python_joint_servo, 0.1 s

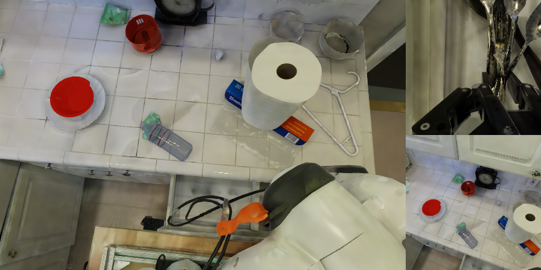R joints -42 46 -16 -121 38 152 -2, 233 -419 -123, -3 20 -98, 100 8 -2, 28. Camera 227 -34 860, 26 3 -97, 10 -100 0
arm.servo_j([-0.738, 0.809, -0.272, -2.109, 0.661, 2.654, -0.028])
arm.gripper.move(0.028)

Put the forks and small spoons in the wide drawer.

arm.servo_j([-0.780, 0.844, -0.233, -2.076, 0.702, 2.657, -0.061])
arm.gripper.move(0.000)
